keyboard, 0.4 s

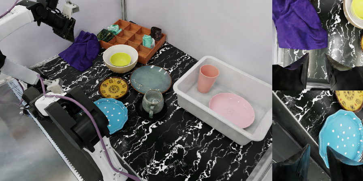R -258 749 530, 27 65 71, 89 -44 6, 33. L -320 622 877, 43 75 50, 76 0 -65, 30. Camera 823, 0 76 65, 100 0 0

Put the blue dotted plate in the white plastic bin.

R> r1 x1 L> x1
